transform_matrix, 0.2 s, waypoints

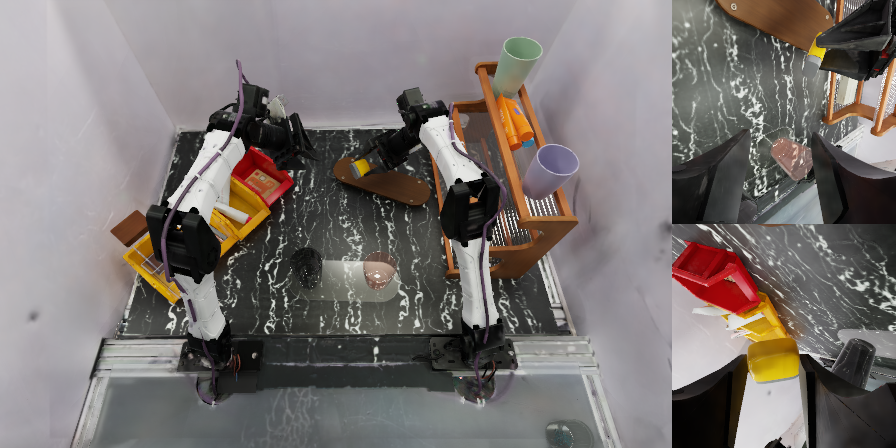R 465 -61 158, 12 59 -80, -73 -49 -47, 41. L 425 86 238, 39 -62 -68, -2 -75 66, 46. Camera -176 2 947, 50 2 -86, 0 -100 -2
right matrix: 0.670 -0.733 0.117 0.465 -0.641 -0.493 0.588 -0.061 -0.373 -0.469 -0.801 0.158; gripper: 0.041
left matrix: 0.921 -0.022 0.389 0.425 0.243 -0.749 -0.617 0.086 0.305 0.662 -0.684 0.238; gripper: 0.046

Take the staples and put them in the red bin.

right matrix: 0.345 -0.939 0.014 0.448 -0.618 -0.216 0.756 -0.019 -0.707 -0.269 -0.654 0.210; gripper: 0.000
left matrix: 0.917 -0.143 0.373 0.420 0.164 -0.716 -0.678 0.063 0.364 0.683 -0.633 0.255; gripper: 0.047
